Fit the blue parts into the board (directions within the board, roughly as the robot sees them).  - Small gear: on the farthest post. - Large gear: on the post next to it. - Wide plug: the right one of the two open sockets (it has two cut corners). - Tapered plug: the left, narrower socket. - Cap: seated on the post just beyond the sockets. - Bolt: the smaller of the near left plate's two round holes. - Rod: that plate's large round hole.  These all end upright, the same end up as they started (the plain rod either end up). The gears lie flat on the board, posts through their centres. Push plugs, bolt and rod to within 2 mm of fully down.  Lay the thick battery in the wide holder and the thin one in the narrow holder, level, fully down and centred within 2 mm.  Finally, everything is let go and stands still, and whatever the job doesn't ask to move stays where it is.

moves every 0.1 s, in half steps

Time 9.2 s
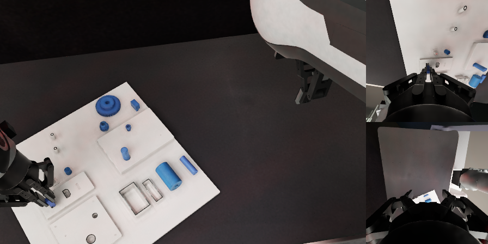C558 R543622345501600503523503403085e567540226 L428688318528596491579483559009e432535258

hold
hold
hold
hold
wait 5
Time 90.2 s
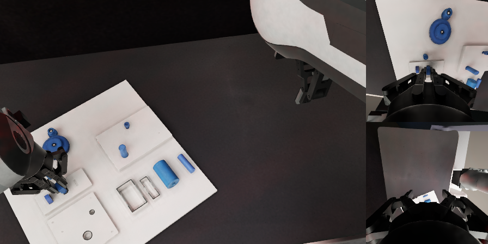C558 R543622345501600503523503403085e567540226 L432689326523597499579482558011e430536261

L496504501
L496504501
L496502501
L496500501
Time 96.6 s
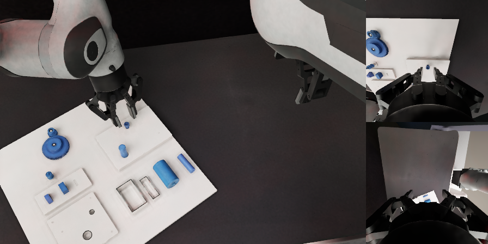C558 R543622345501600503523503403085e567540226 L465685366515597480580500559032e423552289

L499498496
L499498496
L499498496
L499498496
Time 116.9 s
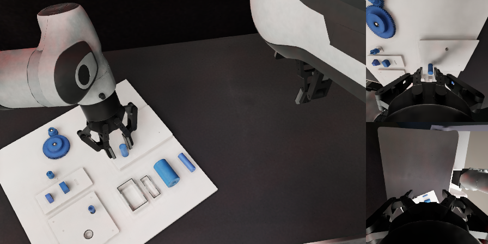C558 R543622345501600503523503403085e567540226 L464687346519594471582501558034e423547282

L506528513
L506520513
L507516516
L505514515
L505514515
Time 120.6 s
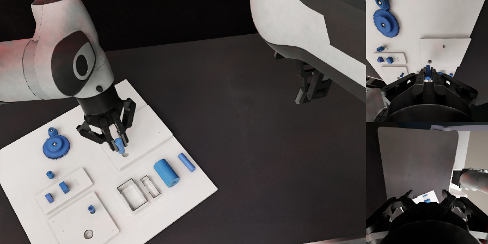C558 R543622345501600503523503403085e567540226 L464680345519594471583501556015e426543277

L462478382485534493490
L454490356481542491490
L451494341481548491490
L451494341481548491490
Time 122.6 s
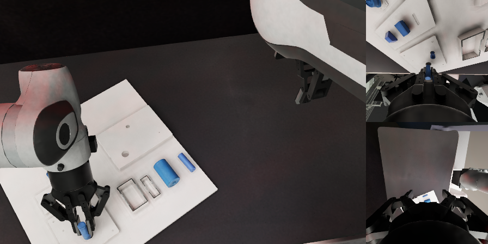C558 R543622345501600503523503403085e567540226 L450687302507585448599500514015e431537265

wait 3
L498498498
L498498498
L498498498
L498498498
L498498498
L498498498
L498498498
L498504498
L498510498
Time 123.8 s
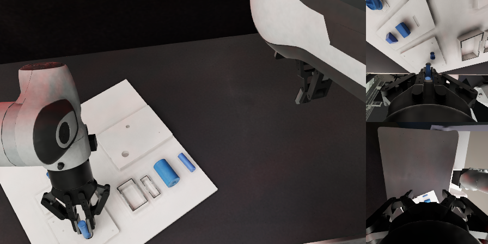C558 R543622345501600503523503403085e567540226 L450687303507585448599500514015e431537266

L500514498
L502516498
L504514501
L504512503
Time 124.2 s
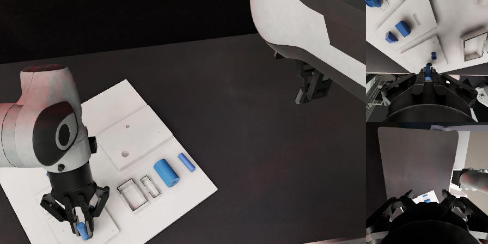C558 R543622345501600503523503403085e567540226 L449688302506585447599501514015e430538267

L505510507
L504508511
L503508515
L503506515
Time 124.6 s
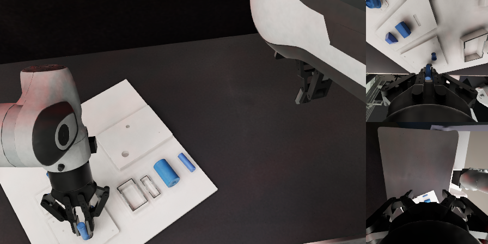C558 R543622345501600503523503403085e567540226 L449688302506585447599501514015e430538267

L503506515
L502506513
L502506511
L502506511
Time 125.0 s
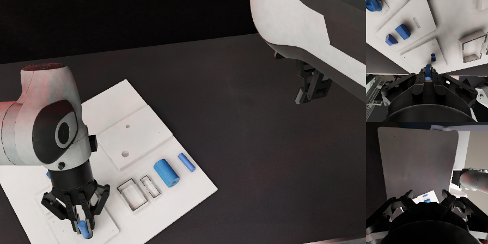C558 R543622345501600503523503403085e567540226 L449688303507585447599501514015e429538268

L503506509
L501506508
L499504506
L499504504
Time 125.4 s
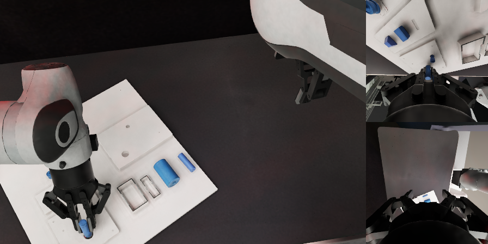C558 R543622345501600503523503403085e567540226 L450689304507585447599500514015e428539269

L497502504
hold
L497498504
L497498504
L497498504
L497498504
L497498504
L497498504
L497498504
L501498496508498501490
L502498488514498502490
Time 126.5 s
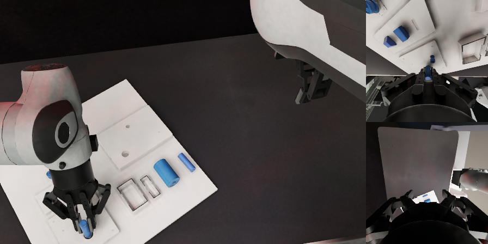C558 R543622345501600503523503403085e567540226 L450690304508585448599500514015e428539268

L502498486520498503490
L503496484524500504490
L503498482526500503490
L503498482526502503490
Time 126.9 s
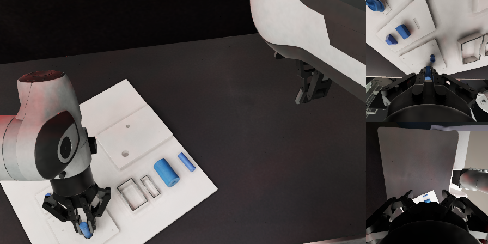C558 R543622345501600503523503403085e567540226 L450690303506590457599501515015e433536263

L503498482524502502490
L503498482520502503490
L505500483514502502490
L505502485508500501490
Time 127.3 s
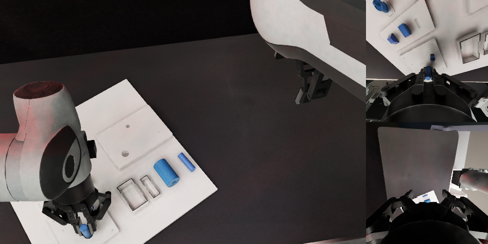C558 R543622345501600503523503403085e567540226 L450690303504594465599501515015e438535258

L505502485
L504502487
L502502486
L502502486
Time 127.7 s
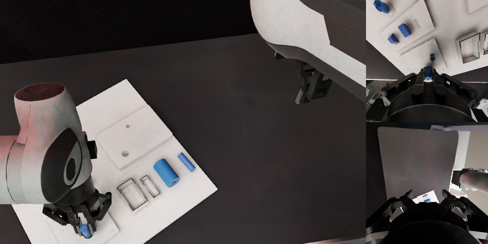C558 R543622345501600503523503403085e567540226 L450690303504594466599501514015e439534257

L502502486
L502502486
L504502487
L504502487
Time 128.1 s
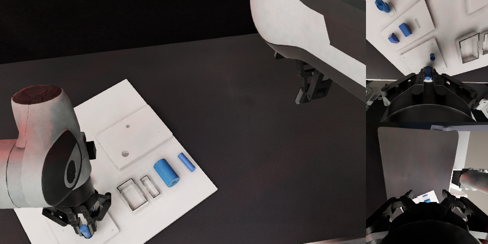C558 R543622345501600503523503403085e567540226 L450690303504595468599501515015e440534256

L502502486
L502504486
L502504488
L502504488
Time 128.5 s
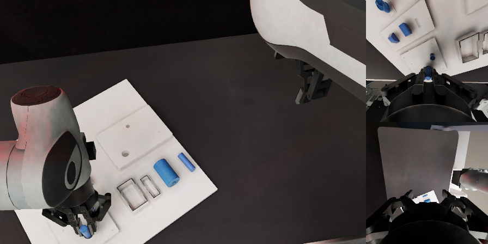C558 R543622345501600503523503403085e567540226 L450690303504595468599501515015e441534256

L502504488
L502504488
L502502488
L502502488
L502502488
L502502488
L502500490496500499519
L501498492496500499519
L501498492496500499518
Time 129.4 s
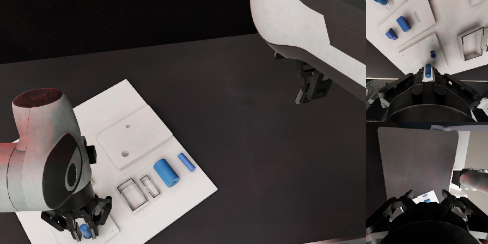C558 R543622345501600503523503403085e567540226 L450691299504594465599501515028e441534256

L500496510500500498510
L500476524
L499456530
L497428530506500501500
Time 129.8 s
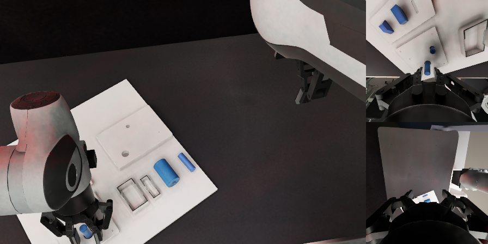C558 R543622345501600503523503403085e567540226 L451690298508593463599498516033e442534254

L493404529508502503500
L505398540513500508494
L516400547516498511494
L540424564520492512500
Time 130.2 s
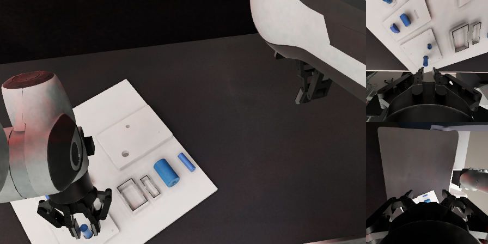C558 R543622345501600503523503403085e567540226 L453680300508593464599499517027e451533243

L556446575520486512500
L585466592524476512500
L609478607526468513500
L631484622530464511500
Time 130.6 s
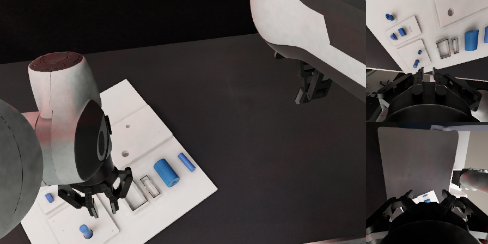C558 R543622345501600503523503403085e567540226 L464675310504596474596503527027e455534240

L644488631531460509500
L645492635531460508500
L637494636530460505500
L605494610521468498500
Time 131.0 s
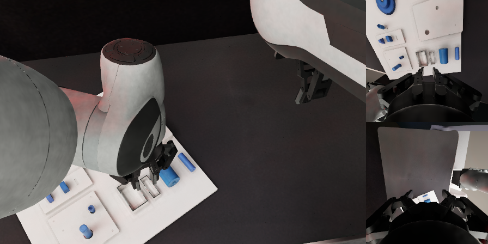C558 R543622345501600503523503403085e567540226 L482675324497599488590507542027e450534250

L600494603517470493500
L594496600517470493500
L589506597519470497500
L590514587517474497500
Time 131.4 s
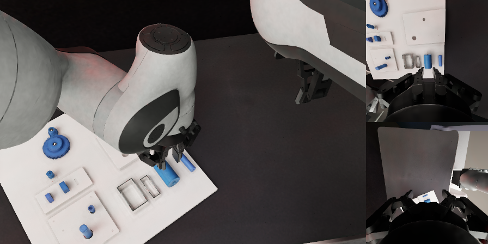C558 R543622345501600503523503403085e567540226 L493675334498600496584504554027e441537265

L571538567511482496500
L551556554509488495500
L531558544507492495500
L518552538505494495500
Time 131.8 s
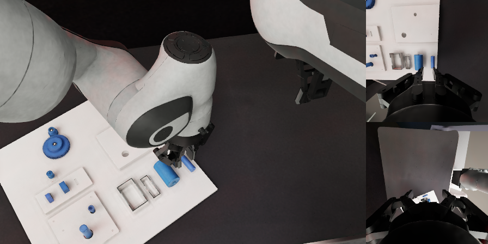C558 R543622345501600503523503403085e567540226 L499682337498600497582503558027e438542276

L514532537505494497500
L511512539507496497500
L513500539511496498500
L513492539511498498500
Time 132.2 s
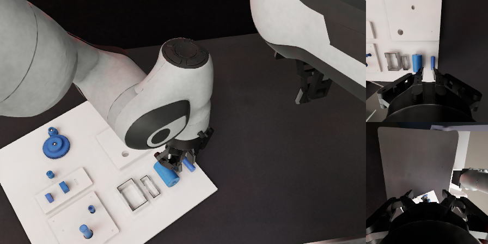C558 R543622345501600503523503403085e567540226 L500686337499600495581503558027e437545281

L512492537510498500500
L510492536510498500500
L509494532508498499500
L504496521506498499500
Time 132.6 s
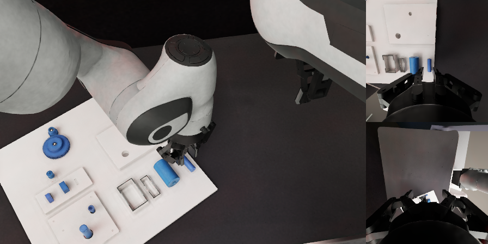C558 R543622345501600503523503403085e567540226 L501685341499600499581501559027e438545281

L502500511
hold
hold
hold
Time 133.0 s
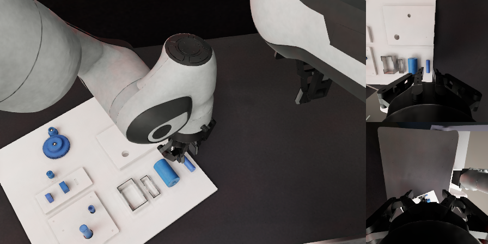C558 R543622345501600503523503403085e567540226 L501685342500600500580500559027e438545282

hold
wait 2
L498514498500498500500
L498530500500494500500
L498540498500494500500
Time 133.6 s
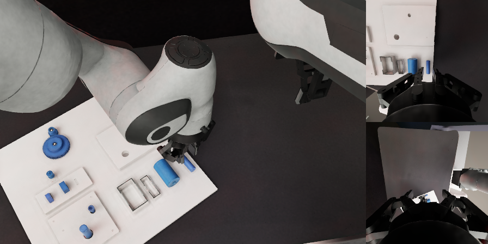C558 R543622345501600503523503403085e567540226 L501686343499600501580500560027e438546283

L501548496
L502540498
L504532501
L505516505
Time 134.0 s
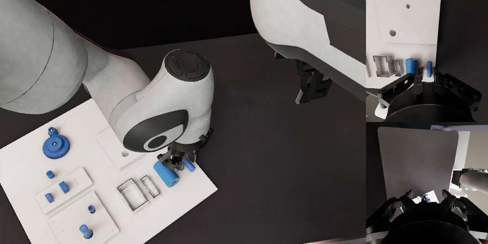C558 R543622345501600503523503403085e567540226 L500693341499600500579500561027e439549287

L505506507
L503500507
L503498507
L501498504
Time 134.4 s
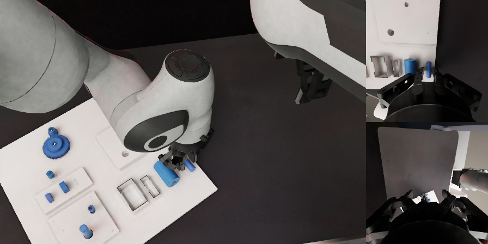C558 R543622345501600503523503403085e567540226 L501693342500600500579500562027e439550288

hold
hold
hold
hold
L498500500500500500473
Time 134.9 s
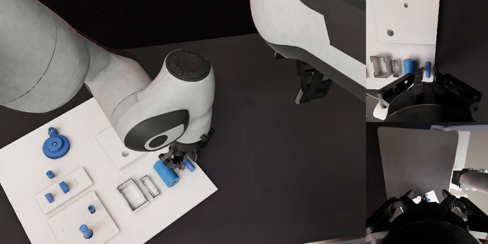C558 R543622345501600503523503403085e567540226 L501693342500600500579500562025e439550288

L500500500500500500473
L500500500500500500477
L500500500500500500486
L500500500500500500487
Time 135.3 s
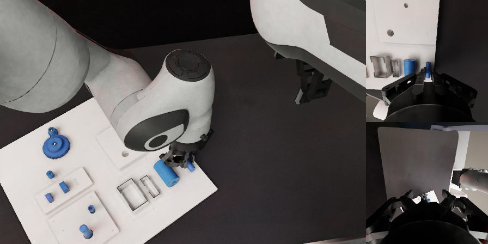C558 R543622345501600503523503403085e567540226 L501693342500600500579500562013e439549287

L500500500500500500487
L500484500500500500487
L500466500
L496442497
L489420492
L464420475496502501490
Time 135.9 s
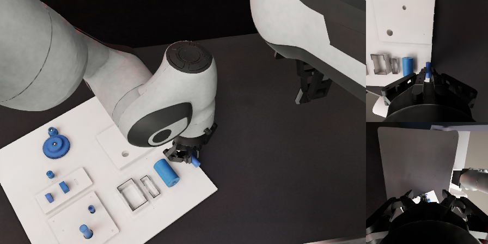C558 R543622345501600503523503403085e567540226 L504688344503600501578498562013e438547285

L438432459495502503490
L410456433491504503490
L389476415489506502490
L386492411490508500490
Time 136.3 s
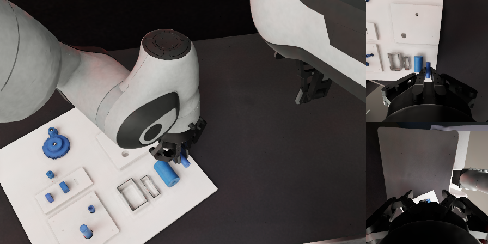C558 R543622345501600503523503403085e567540226 L496681338505600496579498562013e436541275

L387498413492506501490
L405520428496506501490
L421538439499504504490
L447544456e505498497
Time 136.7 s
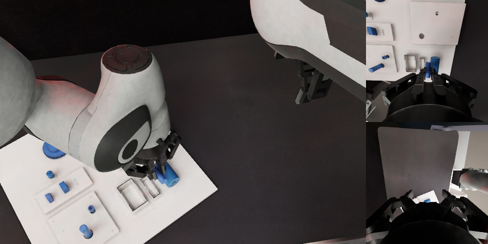C558 R543622345501600503523503403085e567540226 L484683330506600494580499561013e436538267

L467546468
L481532478
L493522483
L498512486
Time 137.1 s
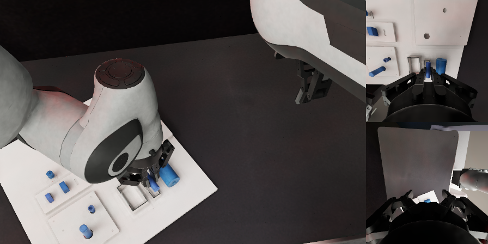C558 R543622345501600503523503403085e567540226 L481687328505600494580500560013e436538269

L498508487
L496506487
L496506487
L496506489
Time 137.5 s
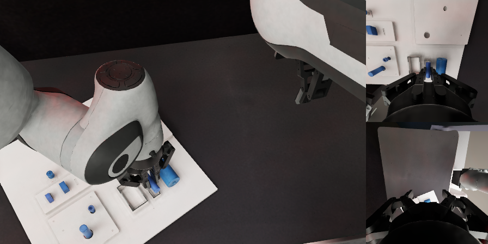C558 R543622345501600503523503403085e567540226 L482688328505600494580500559013e435538269

L495506491
L497504493
hold
hold
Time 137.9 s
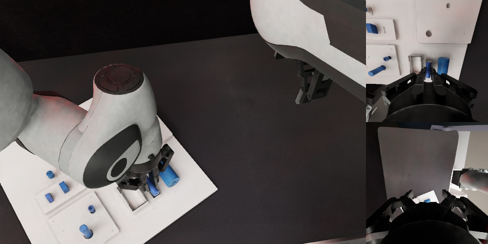C558 R543622345501600503523503403085e567540226 L481688326505600493580500560013e435538269

hold
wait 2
L500502502
L499506504
L500508502
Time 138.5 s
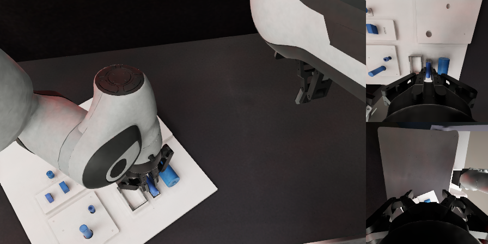C558 R543622345501600503523503403085e567540226 L481689327504600494580500559013e435539269

L502512502
L504512501
L504512501
L504510501
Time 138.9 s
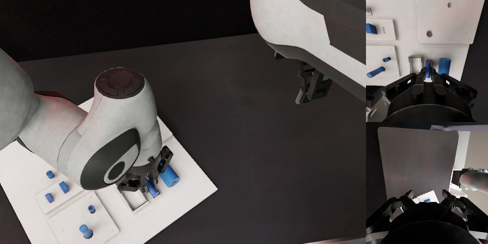C558 R543622345501600503523503403085e567540226 L481690326504600494580500559013e435539271

L504508503
L501506504
L499506506
L497506508
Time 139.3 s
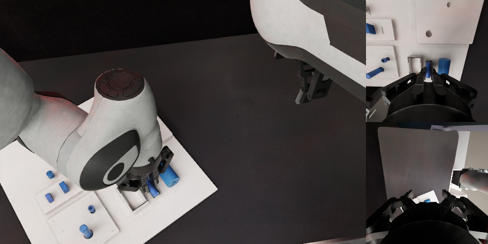C558 R543622345501600503523503403085e567540226 L481690327505600495581500559013e435540271

L494506511
L497506508502500502490
L497506506505500505490
L500506502507500507490
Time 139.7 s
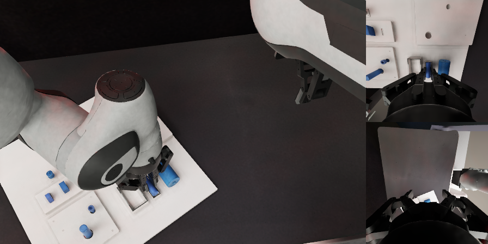C558 R543622345501600503523503403085e567540226 L480691327503600496581500559013e435540272

L500504500510500510490
L500502500509500508490
L500502502506500503490
hold
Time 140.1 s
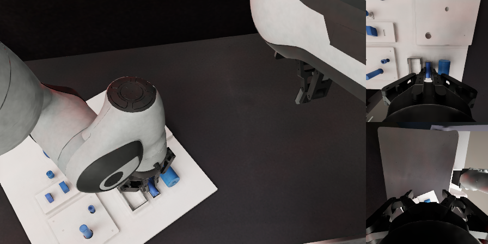C558 R543622345501600503523503403085e567540226 L481691327499600500581501559013e438540272

hold
hold
L500500500500500500514
L500498500500500500505
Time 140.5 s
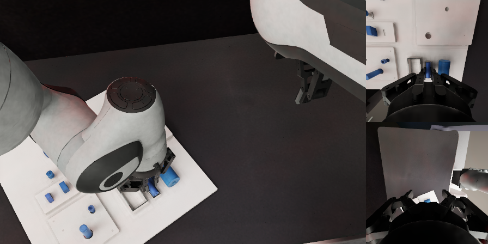C558 R543622345501600503523503403085e567540226 L481691327499600500581500559017e438540272

hold
hold
L498484500
L498470502
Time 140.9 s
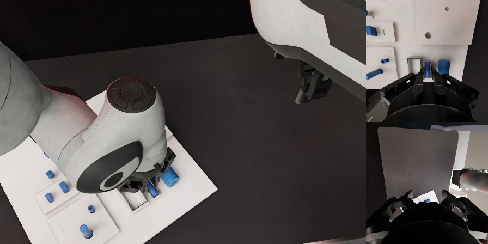C558 R543622345501600503523503403085e567540226 L481691327500600500581500559018e438539271

L503448505
L500432510
L507436519499502504528
L516448527499504506528
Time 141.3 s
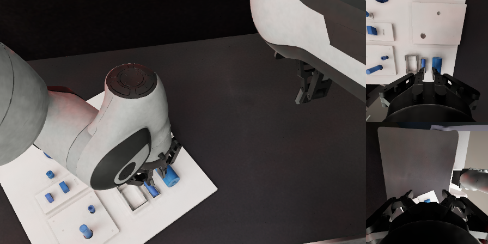C558 R543622345501600503523503403085e567540226 L485684330502600501580497560026e440537266

L525470531497504506524
L533486532493504503516
L526504525492502501507
L522520516492502501500
